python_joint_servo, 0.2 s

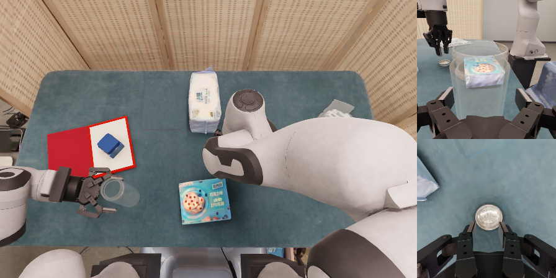R joints 7 9 10 -146 -1 155 1, 431 -110 71, -2 2 -100, -47 -88 -1, 34. L joints -78 -31 123 -151 -25 109 105, 267 245 124, -9 -96 -26, -100 9 1, 85. Camera 157 -23 868, 36 -1 -93, 0 -100 1
right.servo_j([0.120, 0.164, 0.183, -2.549, -0.019, 2.702, 0.018])
right.gripper.move(0.034)
left.servo_j([-1.353, -0.548, 2.141, -2.636, -0.430, 1.898, 1.834])
left.gripper.move(0.085)

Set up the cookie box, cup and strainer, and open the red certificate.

right.servo_j([0.111, 0.174, 0.184, -2.556, -0.083, 2.728, -0.104])
left.servo_j([-1.358, -0.559, 2.131, -2.636, -0.448, 1.918, 1.838])
